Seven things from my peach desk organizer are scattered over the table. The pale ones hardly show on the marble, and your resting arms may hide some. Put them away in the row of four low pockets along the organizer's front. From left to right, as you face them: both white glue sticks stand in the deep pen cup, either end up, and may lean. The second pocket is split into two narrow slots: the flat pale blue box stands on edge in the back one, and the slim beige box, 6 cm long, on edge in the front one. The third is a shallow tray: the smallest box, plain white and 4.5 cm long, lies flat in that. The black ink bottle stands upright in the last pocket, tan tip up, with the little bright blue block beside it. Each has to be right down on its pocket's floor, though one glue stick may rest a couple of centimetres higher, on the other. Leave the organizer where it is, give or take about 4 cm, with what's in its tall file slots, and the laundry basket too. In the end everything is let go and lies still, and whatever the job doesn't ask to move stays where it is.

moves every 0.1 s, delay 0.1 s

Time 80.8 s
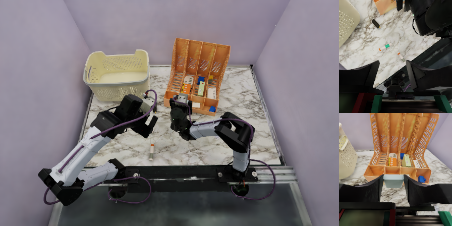C560 R522702391523503597597491477060 L474686342539578549579500439085

R498492501504500505500
R498495501502500503500
R498498501
hold
hold
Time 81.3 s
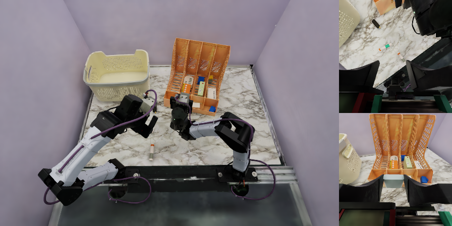C560 R522699391524501597597498476060 L474686342539578549579500439085

R500502500
R500502500
R500502500
R500502500
R500502500
R500502500
R500502500
R503500510
R506498519
R509498529
R511498534
R510501530
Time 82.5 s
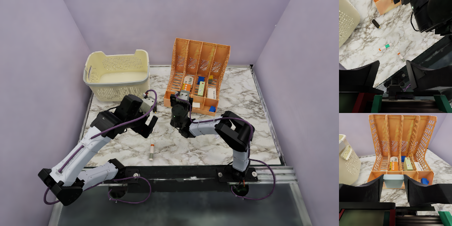C560 R523699395525501597597498475060 L474686342539578549579500439085

R506502525
R503502520500497500500
R503501518500497500500
R503501516
R503500514
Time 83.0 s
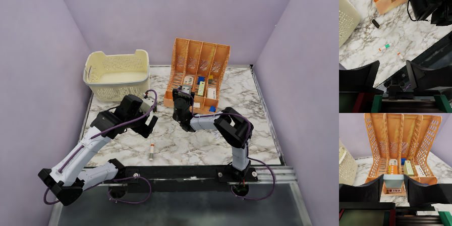C560 R525700403524501597597496476060 L474686342539578549579500439085

R502501512
R503503511
R504505511
R504504510
R503500508
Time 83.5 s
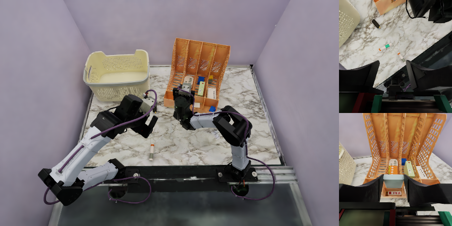C560 R526702406523502597597495477060 L474686342539578549579500439085

R502496506502499503500
R501494505503499503500
R502494505503500503500
R502493505503500503500
R502494504502500503500
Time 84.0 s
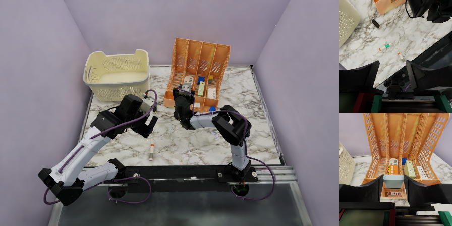C560 R526703407523502597597495477060 L474686342539578549579500439085

R501495503
R500496501
R499497500
R499497500
R500497500
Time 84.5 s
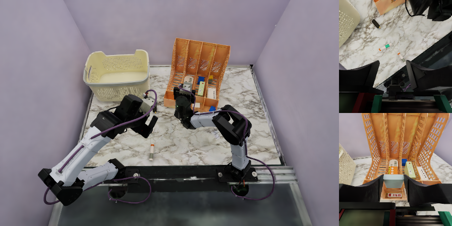C560 R526702408523502597597496477060 L474686342539578549579500439085

R500498499
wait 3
R500504499
R500509499
R500516499
R501523499
R501526499
R502528498498500498500
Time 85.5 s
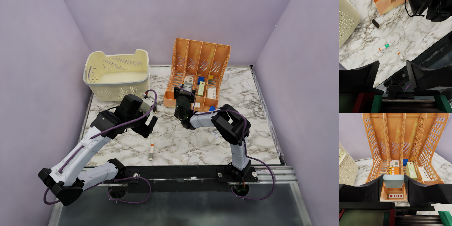C560 R526702409523500597597500477060 L474686342539578549579500439085

R503527497498500498500
R503527497498500498500
R504528496497500497500
R504528496497500496500
R504525496497500496500
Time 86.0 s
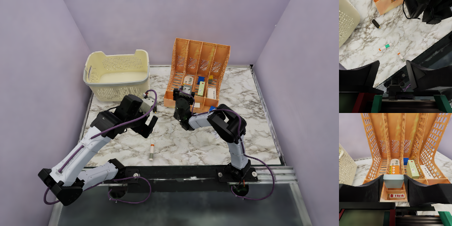C560 R525707409523499597597501477060 L474686342539578549579500439085

R504525496497500496500
R504526495497500496500
R504525495497500496500
R504523495496499496500
R503520495496499496500
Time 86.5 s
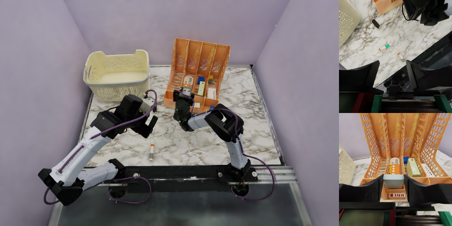C560 R526709409524499597597502476060 L474686342539578549579500439085

R503518495496499496500
R504517495497500496500
R504517495497500496521
R503516496497500496521
R502511497498500497517
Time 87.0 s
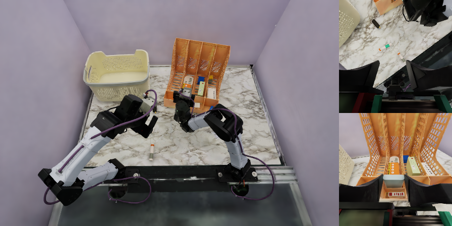C560 R526712409523500597597500477071 L474686342539578549579500439085

R501506498
R500502499
hold
hold
hold
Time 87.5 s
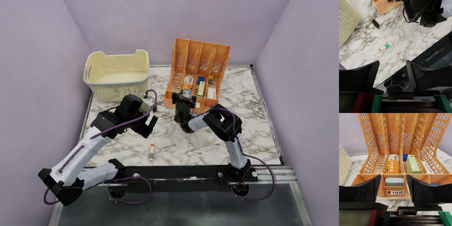C560 R527714408523501597597498477080 L474686342539578549579500439085

hold
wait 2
R500490499 L501505500495497502463
R500481498 L501511500490494504463
R505471488499495500500 L502519500484491506472
R510462478498491500500 L501523498481489507500
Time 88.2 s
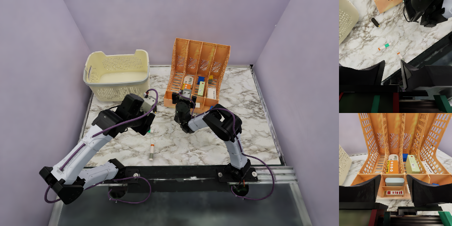C560 R527714408523501597597497477080 L475687343537580547580498440050

R510462477499491501500 L499521497483490506500
R511463475500488503500 L498518495485490505500
R512473472499484502500 L499515495486490505500
R517484466496481499500 L499516496485489505500
R517478466497480501506 L499520496483489506500
